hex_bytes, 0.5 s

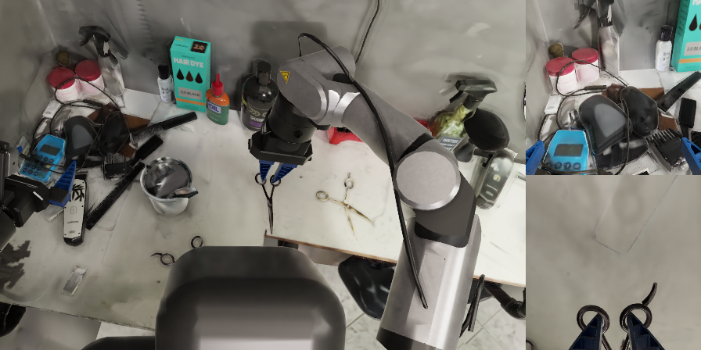R 92 796 454, -17 98 -12, 99 17 1, 18. L -334 737 435, 22 27 94, 97 2 -23, 101. Camera 863, 8 86 50, 100 -10 0

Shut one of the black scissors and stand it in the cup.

7D97AE7A285C7FE71EFFF800800800800800800000
